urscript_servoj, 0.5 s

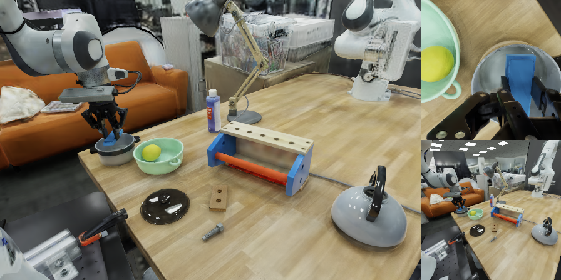R joints 59 18 0 -134 0 153 1, 265 438 92, 1 -1 -100, -84 54 -1, 31. Camera 175 -340 446, 44 76 -48, 85 -52 -5
servoj([1.0261, 0.3226, 0.0063, -2.3442, 0.0047, 2.6705, 0.0234])
rq_move(166)

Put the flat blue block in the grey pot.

servoj([1.0206, 0.3400, 0.0128, -2.3260, 0.0077, 2.6698, 0.0220])
rq_move(255)
